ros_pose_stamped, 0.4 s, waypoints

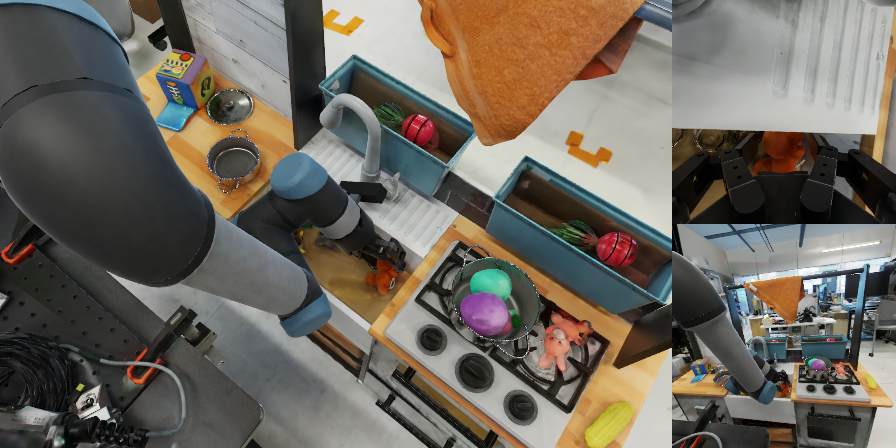R 686 -238 -59, 23 -51 -83, 16 -82 55, 56. Camera 358 -390 772, 35 29 -89, 64 -77 0
pose: {position: {x: 0.6859, y: -0.2385, z: -0.0594}, orientation: {x: 0.950, y: 0.109, z: 0.091, w: 0.279}}
gripper: {position: 0.0562}

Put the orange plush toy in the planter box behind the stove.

pose: {position: {x: 0.6855, y: -0.2401, z: -0.0604}, orientation: {x: 0.950, y: 0.109, z: 0.091, w: 0.280}}
gripper: {position: 0.0144}
